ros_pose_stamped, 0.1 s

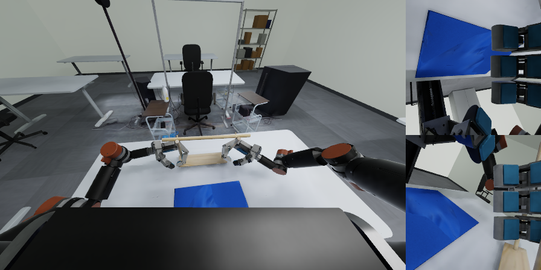R 444 -144 203, -70 62 -36, -70 -69 18, 12, tips -98 -72 131, -87 -92 122, -61 -107 117, -36 -124 114. L 414 122 204, -81 -33 -49, 52 -78 -34, 11, tips -99 73 130, -86 94 121, -59 106 116, -32 119 108. Base. Head 0 43. Camera 122 -2 707, 72 0 -70, 0 -100 0
right_pose: {position: {x: 0.4436, y: -0.1435, z: 0.2031}, orientation: {x: -0.739, y: 0.367, z: 0.546, w: 0.147}}
right_gripper: {position: 0.0118}
right_thumb: {thumb_x: -0.0982, thumb_y: -0.0719, thumb_z: 0.1312}
right_index: {index_x: -0.0868, index_y: -0.0924, index_z: 0.1221}
right_middle: {middle_x: -0.0610, middle_y: -0.1071, middle_z: 0.1172}
right_ring: {ring_x: -0.0363, ring_y: -0.1237, ring_z: 0.1144}
left_pose: {position: {x: 0.4138, y: 0.1215, z: 0.2039}, orientation: {x: -0.797, y: -0.331, z: 0.506, w: 0.003}}
left_gripper: {position: 0.0114}
left_thumb: {thumb_x: -0.0990, thumb_y: 0.0735, thumb_z: 0.1302}
left_index: {index_x: -0.0858, index_y: 0.0938, index_z: 0.1206}
left_middle: {middle_x: -0.0587, middle_y: 0.1064, middle_z: 0.1160}
left_ring: {ring_x: -0.0320, ring_y: 0.1190, ring_z: 0.1076}
base: {forward: 0.0000, left: 0.0000, turn_left: 0.000}
head: {pan: 0.000, tilt: 0.750}

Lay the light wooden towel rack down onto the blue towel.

right_pose: {position: {x: 0.4337, y: -0.1460, z: 0.1964}, orientation: {x: -0.760, y: 0.355, z: 0.525, w: 0.143}}
right_gripper: {position: 0.0123}
right_thumb: {thumb_x: -0.0982, thumb_y: -0.0720, thumb_z: 0.1311}
right_index: {index_x: -0.0865, index_y: -0.0919, index_z: 0.1215}
right_middle: {middle_x: -0.0606, middle_y: -0.1064, middle_z: 0.1165}
right_ring: {ring_x: -0.0359, ring_y: -0.1228, ring_z: 0.1135}
left_pose: {position: {x: 0.4039, y: 0.1232, z: 0.1981}, orientation: {x: -0.816, y: -0.320, z: 0.481, w: 0.020}}
left_gripper: {position: 0.0116}
left_thumb: {thumb_x: -0.0990, thumb_y: 0.0743, thumb_z: 0.1296}
left_index: {index_x: -0.0856, index_y: 0.0934, index_z: 0.1202}
left_middle: {middle_x: -0.0584, middle_y: 0.1059, middle_z: 0.1154}
left_ring: {ring_x: -0.0320, ring_y: 0.1191, ring_z: 0.1077}
